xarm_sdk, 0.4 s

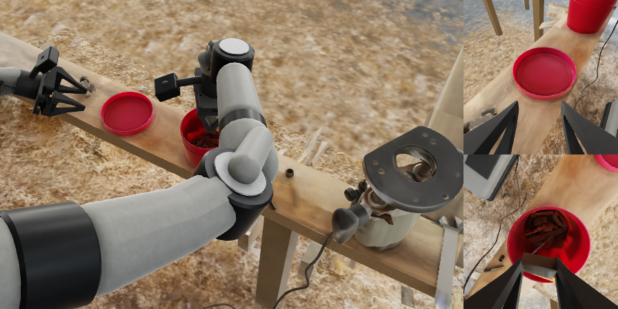R 533 -42 134, -10 11 -99, 80 60 -1, 34. L 500 271 59, 47 -74 -47, -84 -54 1, 47. Camera -14 -384 921, 51 27 -82, 47 -88 0
right.set_servo_cartesian([532.6, -41.8, 134.1, -179.2, -8.4, 126.5])
right.set_gripper_position(326)
left.set_servo_cartesian([500.0, 271.4, 59.2, 179.0, -61.9, -56.4])
left.set_gripper_position(446)

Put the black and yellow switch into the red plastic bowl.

right.set_servo_cartesian([533.6, -29.2, 135.8, -179.4, -9.4, 126.9])
right.set_gripper_position(0)
left.set_servo_cartesian([500.3, 267.9, 59.6, 179.8, -61.9, -58.5])
left.set_gripper_position(458)
